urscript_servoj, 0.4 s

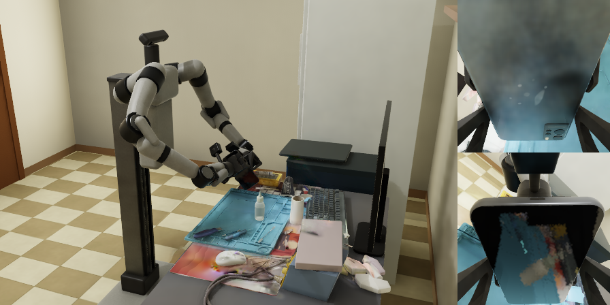R joints -28 58 -57 -94 -5 -50 -18, 370 -63 166, 13 96 -25, 76 7 65, 78. L joints -9 40 -42 -99 -14 -35 -22, 394 -48 137, 22 -96 -15, -76 -8 -64, 77. Camera 900 -1663 843, -31 89 -34, 94 33 0
servoj([-0.4942, 1.0116, -1.0014, -1.6404, -0.0899, -0.8671, -0.3081]) # right
rq_move(35) # right
servoj([-0.1512, 0.7033, -0.7275, -1.7294, -0.2499, -0.6062, -0.3805]) # left
rq_move(36) # left

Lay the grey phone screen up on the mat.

rq_move(150) # right
rq_move(0) # left
